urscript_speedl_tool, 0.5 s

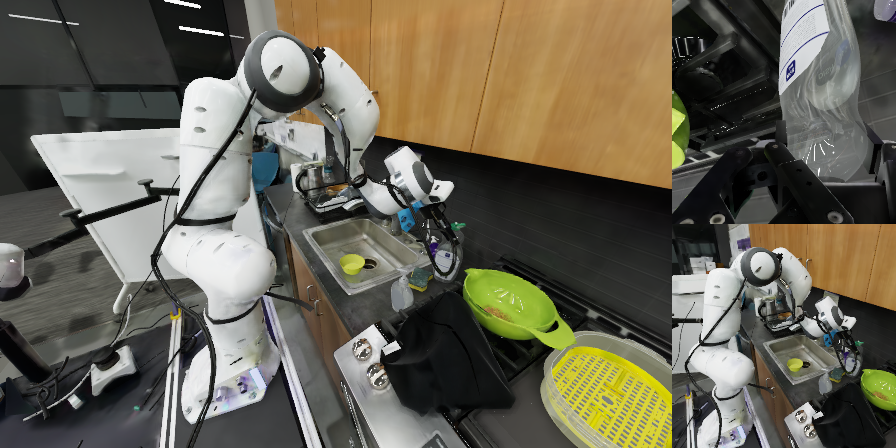R 364 416 647, 59 81 -8, 14 0 99, 54. Camera 760, -2 47 88, 100 4 0

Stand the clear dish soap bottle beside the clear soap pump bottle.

speedl(in_tool([0.000, 0.000, -0.006, 0.00, 0.00, 0.00]), a=5)
rq_move(217)
